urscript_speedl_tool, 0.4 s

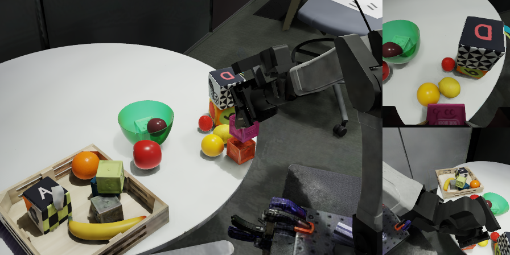R 136 701 916, -47 67 58, 79 3 61, 44. Camera 822, 0 62 79, 100 0 0

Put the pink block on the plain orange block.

speedl(in_tool([-0.012, -0.003, 0.014, -0.01, 0.01, 0.01]), a=5)
rq_move(153)
